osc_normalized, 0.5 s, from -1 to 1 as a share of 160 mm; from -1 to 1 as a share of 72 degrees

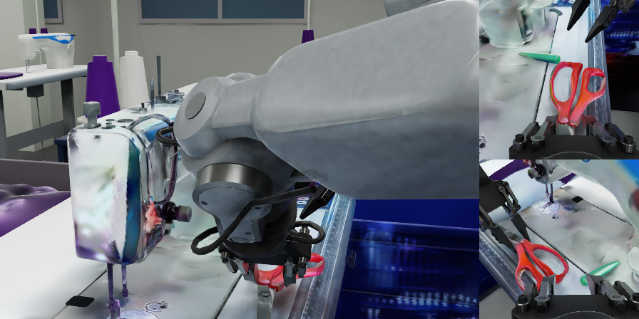R 287 -113 76, 51 53 -68, 73 -69 1, 43. L 292 23 30, 7 -71 -71, -100 -9 0, 34. Camera 169 648 327, 24 -94 -23, -97 -25 0

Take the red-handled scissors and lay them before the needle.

[0.119, -0.061, -0.177, -0.019, 0.021, -0.391, 0.03, 0.013, 0.002, -0.091, -0.002, 0.002, 0.019, 1.00]
